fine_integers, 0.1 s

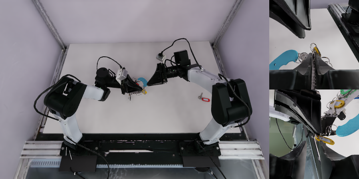R 300 -61 190, -2 97 -25, 40 -22 -89, 18. L 280 -4 167, -14 -99 4, -99 14 3, 2. Camera -115 -1 853, 49 3 -87, 0 -100 -3
29996,-6113,19003,-17934,-3895,-2665,1839,27998,-412,16733,10900,-12226,11030,193

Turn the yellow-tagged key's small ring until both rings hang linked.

28974,-5736,18259,-18796,-5732,-2762,1834,28002,-413,16738,10900,-12226,11031,0
